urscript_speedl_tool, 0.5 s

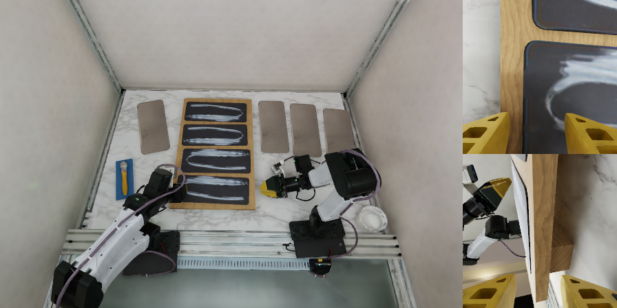R 133 930 365, -96 23 -12, 24 97 1, 33. L -198 916 364, 21 81 55, 97 -22 -5, 40. Camera 979, 1 87 49, 100 -1 0

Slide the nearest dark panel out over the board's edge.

speedl(in_tool([0.000, 0.000, 0.000, 0.00, 0.00, 0.00]), a=5) # right
rq_move(168) # right
speedl(in_tool([-0.027, -0.010, 0.015, 0.01, 0.07, -0.04]), a=5) # left
rq_move(147) # left
